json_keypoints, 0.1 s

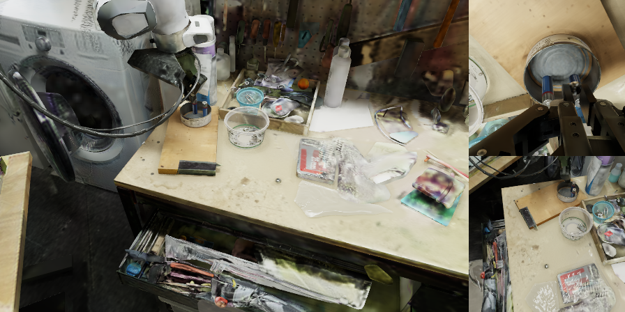R 650 58 97, 17 13 -98, -58 81 0, 13. Camera 505 -723 617, 24 69 -68, 95 -32 1
{"arm": {"points": [630.0, 42.4, 214.1, 659.7, 44.1, 96.7, 640.4, 70.9, 96.9]}}

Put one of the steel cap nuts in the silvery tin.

{"arm": {"points": [629.1, 42.5, 206.9, 654.8, 49.1, 89.4, 642.9, 65.6, 89.5]}}
